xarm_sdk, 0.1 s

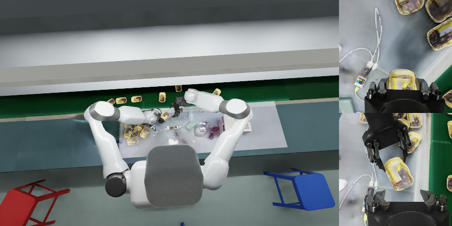R 476 -60 118, -7 45 -89, 99 15 0, 80. L 443 18 79, 19 -25 -95, 82 57 2, 58. Camera 53 -32 1374, 32 -1 -95, -6 -100 -1
right.set_servo_cartesian([475.8, -59.9, 118.0, -180.0, -27.3, 98.8])
right.set_gripper_position(760)
left.set_servo_cartesian([443.3, 18.0, 78.5, 178.9, 18.1, 124.2])
left.set_gripper_position(552)

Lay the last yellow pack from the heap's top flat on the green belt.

right.set_servo_cartesian([471.5, -49.1, 112.3, -179.8, -26.3, 106.3])
right.set_gripper_position(772)
left.set_servo_cartesian([448.8, 9.9, 80.3, 179.2, 19.7, 116.3])
left.set_gripper_position(384)
